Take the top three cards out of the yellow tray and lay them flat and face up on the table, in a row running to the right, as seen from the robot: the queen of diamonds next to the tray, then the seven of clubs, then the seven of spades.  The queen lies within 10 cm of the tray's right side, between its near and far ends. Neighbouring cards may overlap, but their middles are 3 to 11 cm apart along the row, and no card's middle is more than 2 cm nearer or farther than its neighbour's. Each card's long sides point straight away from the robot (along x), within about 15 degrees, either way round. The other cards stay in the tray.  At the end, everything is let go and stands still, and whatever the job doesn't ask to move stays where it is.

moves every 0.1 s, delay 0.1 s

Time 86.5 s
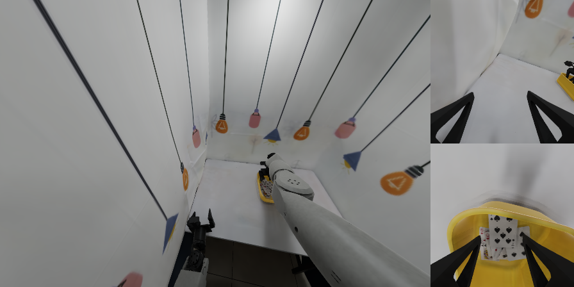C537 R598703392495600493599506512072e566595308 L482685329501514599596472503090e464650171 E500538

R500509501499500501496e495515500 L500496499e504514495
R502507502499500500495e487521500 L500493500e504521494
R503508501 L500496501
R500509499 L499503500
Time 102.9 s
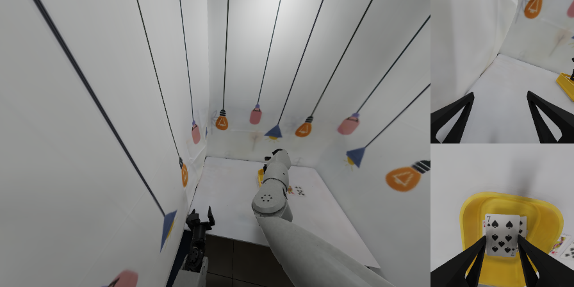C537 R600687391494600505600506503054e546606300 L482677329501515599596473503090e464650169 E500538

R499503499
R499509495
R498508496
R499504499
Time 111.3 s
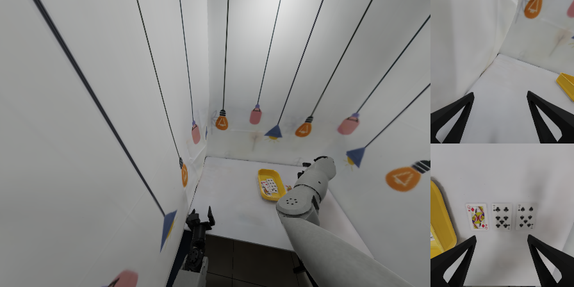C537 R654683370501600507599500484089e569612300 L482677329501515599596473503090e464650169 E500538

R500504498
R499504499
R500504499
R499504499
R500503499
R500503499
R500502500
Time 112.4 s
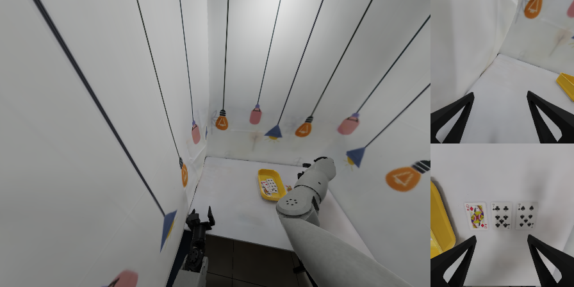C537 R654683369501600507599500484089e569612299 L482677329501515599596473503090e464650169 E500538

hold
hold
R500502500
hold
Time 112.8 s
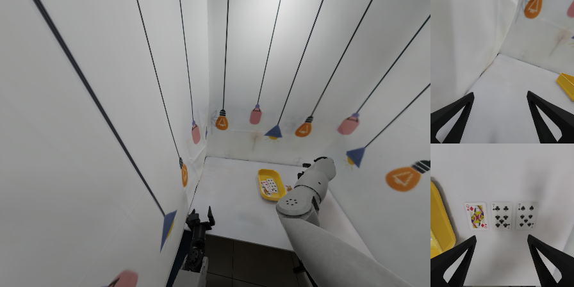C537 R654683369501600507599500484089e569612299 L482677329501515599596473503090e464650169 E500538

hold
R500502500
hold
R500502500
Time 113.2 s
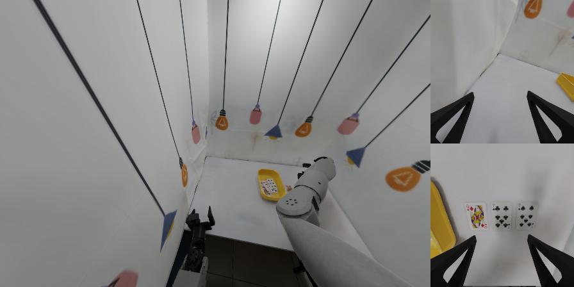C537 R654683369501600507599500484089e569612299 L482677329501515599596473503090e464650169 E500538

R500502500
R500502500
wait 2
R500502500
R500502500
done
